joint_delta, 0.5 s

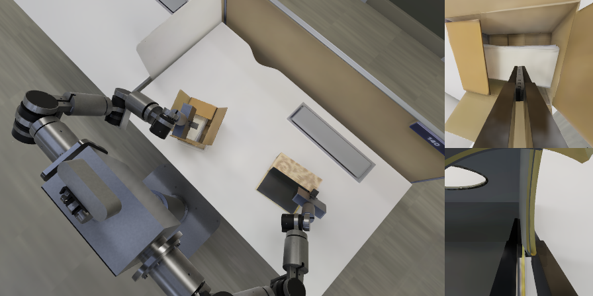R joints 146 -56 0 59 48 -28 -141, 587 -469 57, 58 9 -81, 17 -99 1, 3. L joints -124 -98 165 -91 -18 104 -13, 397 156 155, 23 1 -97, -89 -40 -21, 0. Camera 216 -236 1354, 17 17 -97, 71 -71 0

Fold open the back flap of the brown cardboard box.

R555468432415750556262532 L581479469631722404579500
